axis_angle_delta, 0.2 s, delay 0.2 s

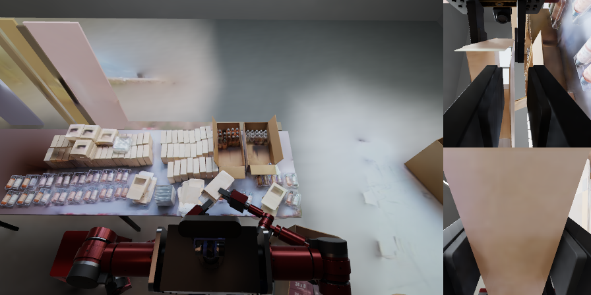R 376 -24 168, 48 88 -1, 0 -1 -100, 36. L 322 37 149, 73 -68 0, 0 0 -100, 15. Camera -109 -26 1373, 54 0 -84, 2 -100 1

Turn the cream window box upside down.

right position: 0.0 0.0 0.0; rotation: 0.95 -0.30 -0.02 0.1; gripper: 3.4
left position: -0.9 0.9 0.0; gripper: 2.5
